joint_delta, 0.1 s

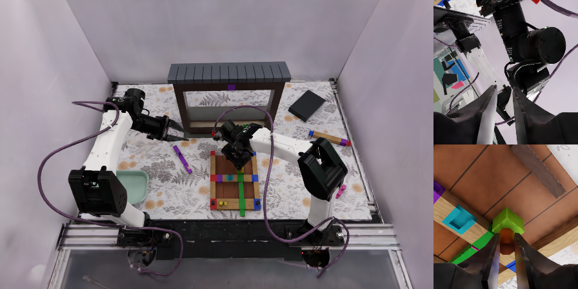R joints 45 107 77 -45 0 0, 258 -43 55, 17 18 -97, 71 -71 -1, 15. L joints -3 89 84 -76 50 -66, 266 144 265, 7 -78 -62, 84 -29 46, 18. Camera -179 23 949, 51 2 -86, 0 -100 -2

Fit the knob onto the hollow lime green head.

R496506503498500496485 L500500500500500500501
